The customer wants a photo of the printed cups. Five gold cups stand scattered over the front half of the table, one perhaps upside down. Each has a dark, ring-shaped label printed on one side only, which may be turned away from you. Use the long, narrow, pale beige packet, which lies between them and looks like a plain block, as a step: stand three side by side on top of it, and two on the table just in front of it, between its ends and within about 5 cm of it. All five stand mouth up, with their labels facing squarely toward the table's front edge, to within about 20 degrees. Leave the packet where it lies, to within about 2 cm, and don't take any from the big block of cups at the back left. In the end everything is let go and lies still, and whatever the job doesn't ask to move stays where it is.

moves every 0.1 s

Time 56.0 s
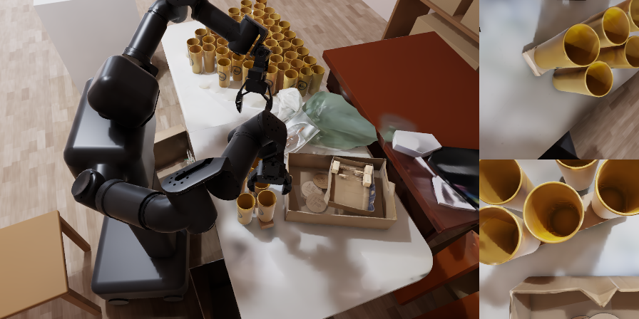C555 R526745381499600501599501489087e479658324 L512740459484581444404500527086e446665522

hold
hold
hold
hold
hold
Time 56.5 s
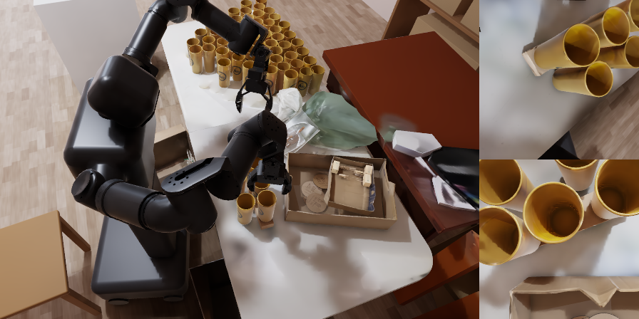C555 R526745381499600501599501489087e479658324 L512740459484581444404500527086e446665522

hold
hold
hold
hold
hold
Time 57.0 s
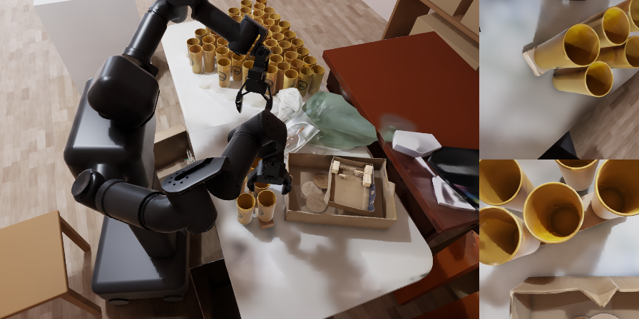C555 R526745381499600501599501489087e479658324 L512740459484581444404500527086e446665522

done
